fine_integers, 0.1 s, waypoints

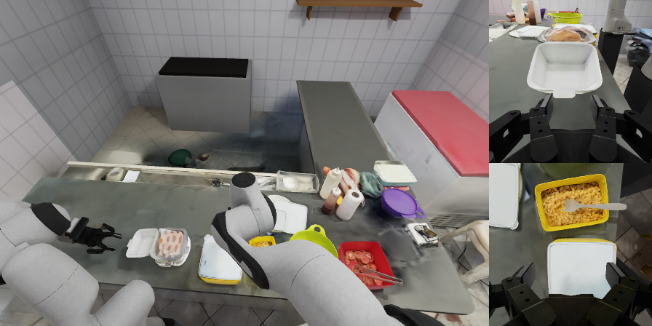R 328 -42 270, 0 0 -100, -100 0 0, 85. L 322 548 107, -3 -93 -36, -100 2 2, 46. Camera -60 -70 1072, 69 5 -72, 7 -100 0
32825,-4179,27014,22199,-22173,32,8453,32165,54828,10717,14685,-14731,9781,4604

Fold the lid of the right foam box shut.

32821,-4207,27022,22169,-22206,-65,8500,33144,54459,7350,14718,-14912,9984,4600
